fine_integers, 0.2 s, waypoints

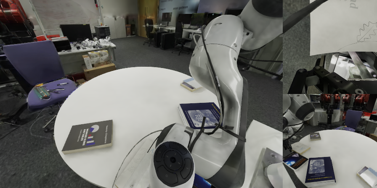R 259 363 5, -2 -1 -100, 26 -97 1, 87. Camera 228 464 562, 63 -50 -60, -64 -77 -3
25884,36292,526,31035,4052,-304,8688

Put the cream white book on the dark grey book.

27898,36998,923,31160,3052,-289,8721
